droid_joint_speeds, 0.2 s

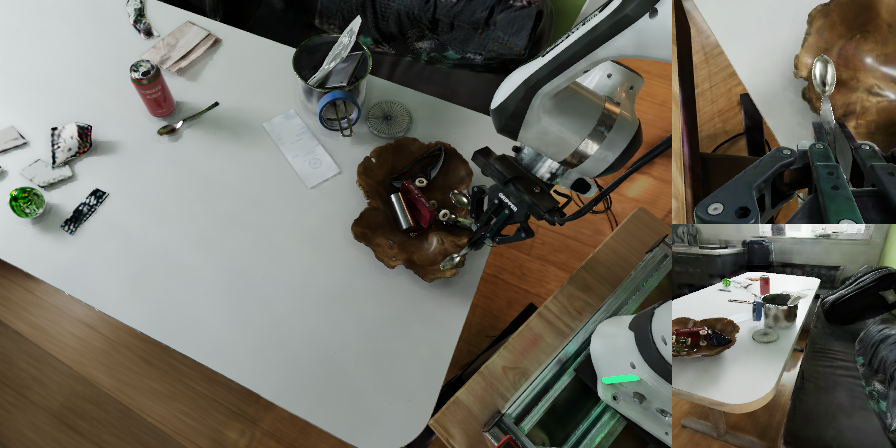R joints -4 3 -3 -163 63 144 34, 298 39 70, -2 52 -85, 98 -14 -12, 13. Camera 205 448 803, 35 -29 -89, -65 -76 -1

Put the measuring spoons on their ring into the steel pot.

[-0.10, -0.74, -0.10, -0.32, -0.71, -0.19, 0.54, 1.00]
